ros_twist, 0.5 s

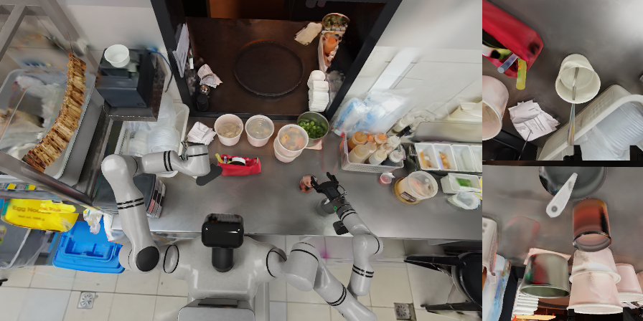R 334 -372 200, 84 23 -50, -30 95 -7, 62. L 398 179 242, 41 31 -86, -61 79 0, 61. Camera -35 -42 1185, 40 0 -92, 3 -100 2

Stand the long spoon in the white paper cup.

finished: true
